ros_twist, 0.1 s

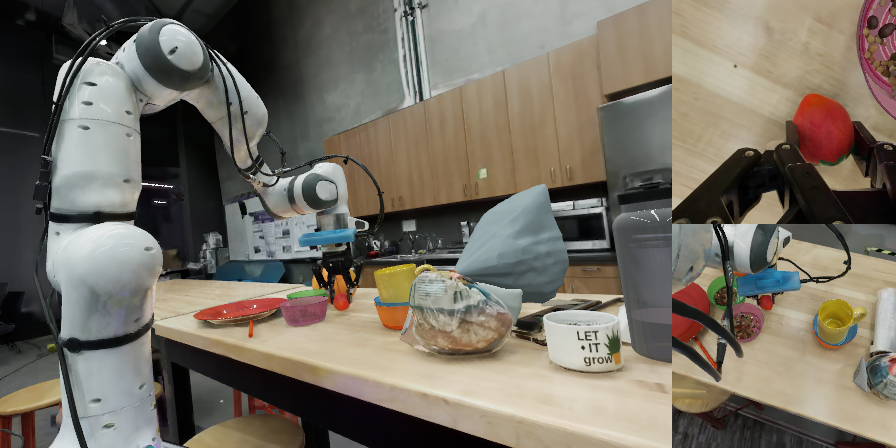R 509 -110 34, -3 0 -100, -16 99 1, 41. Camera -301 -552 195, 88 47 3, 47 -87 -12

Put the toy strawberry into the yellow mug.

twist: {linear: {x: -0.077, y: -0.142, z: 0.153}, angular: {x: -0.10, y: -0.02, z: 0.02}}
gripper: {position: 0.001}
